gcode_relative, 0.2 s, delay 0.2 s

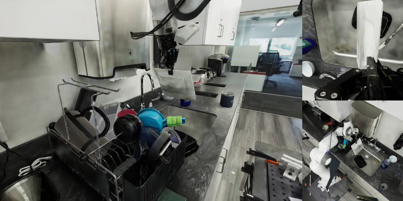R 557 -14 338, 4 -39 -92, 4 92 -39, 4. Camera 256 568 437, 54 -77 -34, -82 -57 -1

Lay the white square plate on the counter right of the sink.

G91 G1 X-8.1 Y-40.5 Z-24.5 A-6.9 B0.5 C0.0 S0.0
